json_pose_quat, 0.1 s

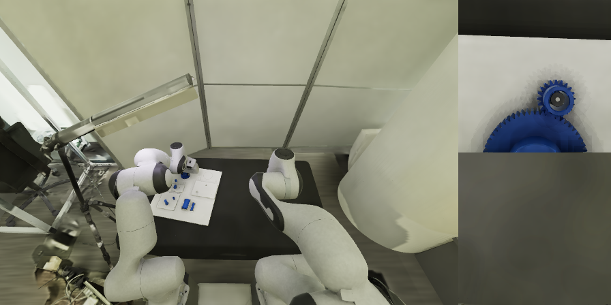R 332 -240 307, 1 0 -100, 2 -100 0, 78. L 646 250 29, 2 0 -100, -18 -98 0, 33. Camera -121 -32 1116, 66 -2 -75, -3 -100 0
{"right": {"position": [0.332, -0.240, 0.307], "rotation": [0.000, 1.000, 0.009, 0.006], "gripper": 0.078}, "left": {"position": [0.646, 0.250, 0.029], "rotation": [0.001, -0.996, 0.088, -0.008], "gripper": 0.033}}

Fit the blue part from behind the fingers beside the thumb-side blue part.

{"left": {"position": [0.646, 0.250, 0.030], "rotation": [0.001, -0.996, 0.088, 0.001], "gripper": 0.044}}
